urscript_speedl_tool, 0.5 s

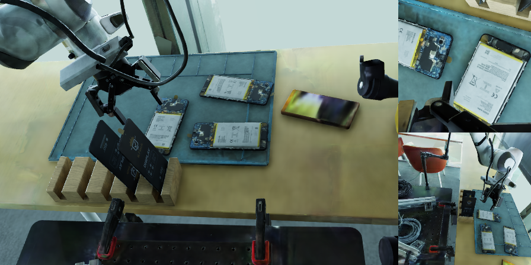R -241 637 614, 35 89 -29, -93 30 -19, 88. Camera 714, -14 75 64, 98 19 0

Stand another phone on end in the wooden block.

speedl(in_tool([-0.035, -0.034, 0.041, -0.53, 0.35, 0.34]), a=5)
rq_move(0)
